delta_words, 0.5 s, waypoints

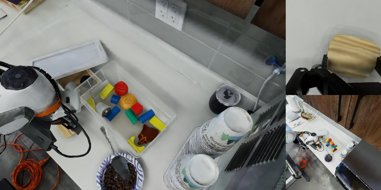R -277 692 225, -2 100 0, -84 -2 55, 76. Camera 707, 0 89 46, 100 0 0

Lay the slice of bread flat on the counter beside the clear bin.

R right 3 down 9 near 4 cw 2 tipright 1 close 39
